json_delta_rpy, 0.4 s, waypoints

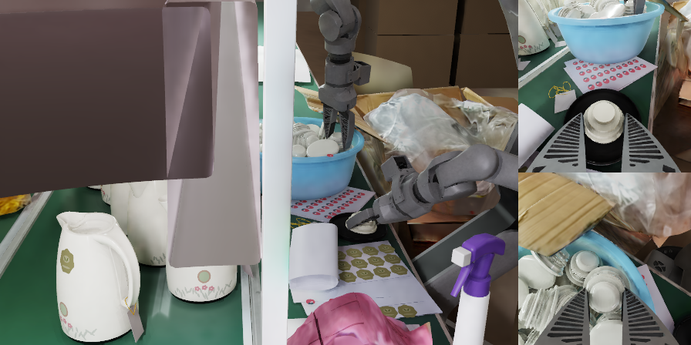R 281 -398 140, -6 -23 -97, -57 81 -16, 55. L 259 -124 30, 33 -69 -64, -93 -37 -7, 67. Camera 577 1222 714, -5 -92 -38, -100 5 0

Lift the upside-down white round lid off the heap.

{"right": {"position": {"x": -1.9, "y": 0.1, "z": -1.0}, "rotation": {"roll": 0.0, "pitch": 0.5, "yaw": -0.5}, "grip": 0.25}, "left": {"position": {"x": 0.8, "y": -1.2, "z": -1.0}, "rotation": {"roll": -0.2, "pitch": -0.2, "yaw": -0.3}, "grip": 0.72}}
